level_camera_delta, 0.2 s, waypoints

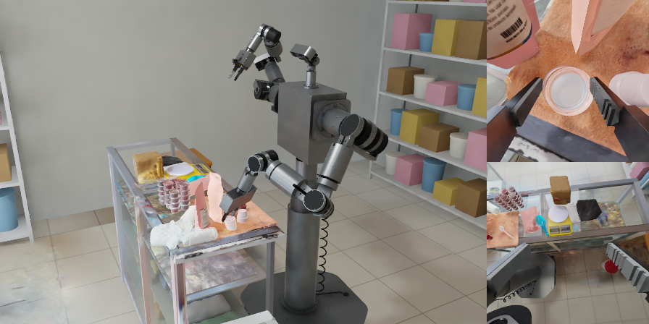R -53 394 2379, -54 82 -22, -34 3 94, 78. L -60 819 1610, -36 89 29, 63 0 77, 47. Camera 877, 0 34 94, 100 0 0

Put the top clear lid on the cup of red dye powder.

R500500500500500500500 L500480500500501500497
